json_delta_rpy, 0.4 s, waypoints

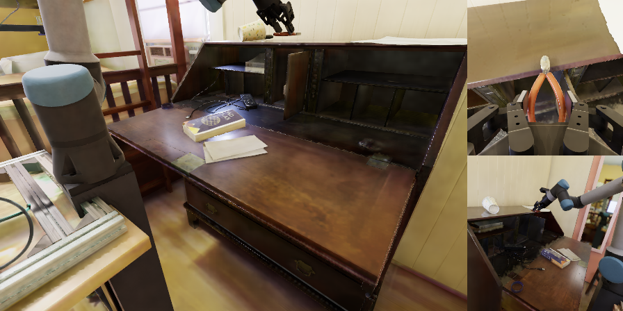R 651 -108 300, 69 -14 -71, -21 -98 0, 46. Camera -101 -588 297, 63 61 -48, 69 -73 -3

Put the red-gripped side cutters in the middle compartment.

{"arm": {"position": {"x": -44.4, "y": 27.3, "z": -78.1}, "rotation": {"roll": -0.2, "pitch": -0.5, "yaw": 9.8}, "grip": 0.08}}
